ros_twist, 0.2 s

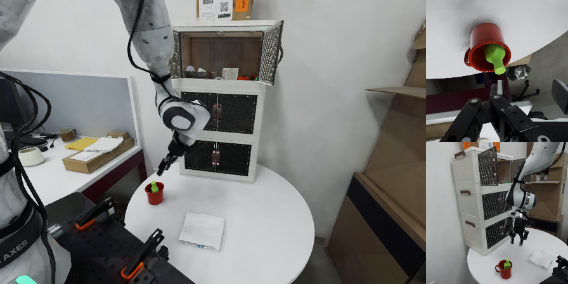R 458 135 212, -25 47 -85, -95 -29 12, 59. Camera 15 -368 625, 80 46 -39, 50 -86 2

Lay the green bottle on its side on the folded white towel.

twist: {linear: {x: 0.036, y: 0.040, z: -0.064}, angular: {x: 0.27, y: -0.03, z: 0.25}}
gripper: {position: 0.052}
